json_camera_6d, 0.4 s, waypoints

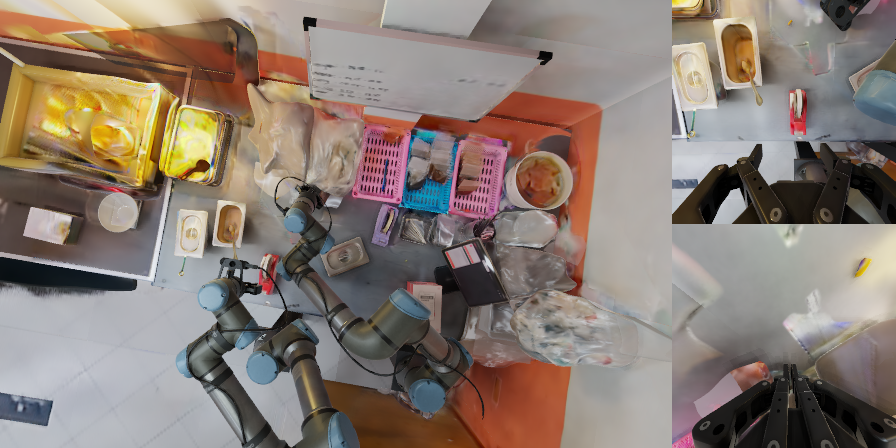R -95 -138 1423, 11 -42 90, -73 -65 -21, 6. L -316 204 1188, 0 6 100, 99 16 -1, 87. Camera 1449, 0 -6 -100
{"right": {"position": [-0.095, -0.138, 1.423], "rotation": [-0.672, 0.633, 0.384, -0.732, -0.648, -0.213], "gripper": 0.006}, "left": {"position": [-0.316, 0.204, 1.188], "rotation": [0.163, -0.985, 0.054, 0.987, 0.162, -0.013], "gripper": 0.087}}

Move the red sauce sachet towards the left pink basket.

{"right": {"position": [-0.077, -0.130, 1.432], "rotation": [-0.667, 0.626, 0.404, -0.734, -0.645, -0.214], "gripper": 0.006}, "left": {"position": [-0.316, 0.204, 1.188], "rotation": [0.162, -0.985, 0.055, 0.987, 0.162, -0.014], "gripper": 0.087}}
